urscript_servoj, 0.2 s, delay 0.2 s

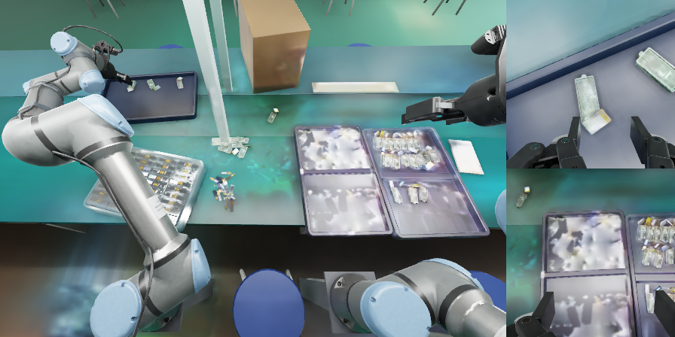R joints -73 -54 -113 -77 83 16, 369 -362 418, 46 0 -89, -1 -100 -1, 88. L joints -58 -151 -45 -52 74 46, 902 631 75, 46 -5 -89, -28 -95 -9, 48. Camera 77 -2 766, 45 1 -89, 0 -100 -1
servoj([-1.2658, -0.9362, -1.9719, -1.3467, 1.4409, 0.2756]) # right
rq_move(0) # right
servoj([-1.0072, -2.6321, -0.7908, -0.9019, 1.2828, 0.8034]) # left
rq_move(117) # left

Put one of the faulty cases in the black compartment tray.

servoj([-1.0005, -2.7117, -0.6551, -0.9489, 1.2596, 0.6218]) # left
rq_move(116) # left
